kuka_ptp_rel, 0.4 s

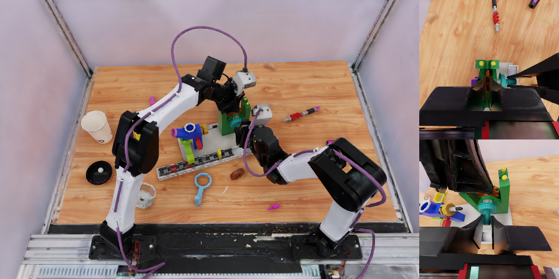R joints 38 99 34 50 17 20, 374 -63 100, 91 35 -24, 28 -92 -26, 17. L joints -33 128 111 -32 29 29, 441 -55 130, 23 -72 -66, -95 -30 0, 8. Camera -179 3 955, 51 4 -86, 1 -100 -4

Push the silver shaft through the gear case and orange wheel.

R: GRIP(0.0)
L: PTP_REL {A1 0.10, A2 0.23, A3 0.48, A4 -0.51, A5 0.51, A6 0.38}
L: GRIP(22.9)
